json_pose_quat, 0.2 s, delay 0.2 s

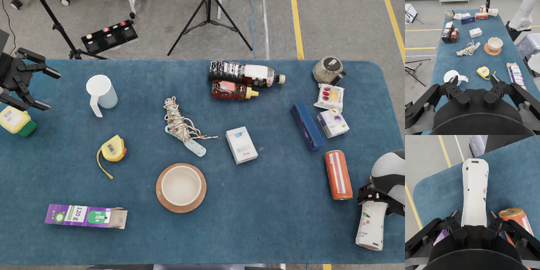R 276 -511 31, -21 7 -98, 32 95 0, 77. L 494 395 247, -2 -64 -77, -100 2 1, 84. Camera 160 0 844, 36 1 -93, 5 -100 1
{"right": {"position": [0.276, -0.511, 0.031], "rotation": [0.109, -0.160, -0.981, -0.019], "gripper": 0.077}, "left": {"position": [0.494, 0.395, 0.247], "rotation": [0.246, 0.661, -0.669, 0.235], "gripper": 0.084}}

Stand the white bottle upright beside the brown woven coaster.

{"right": {"position": [0.273, -0.509, 0.032], "rotation": [0.107, -0.161, -0.981, -0.018]}, "left": {"gripper": 0.085}}
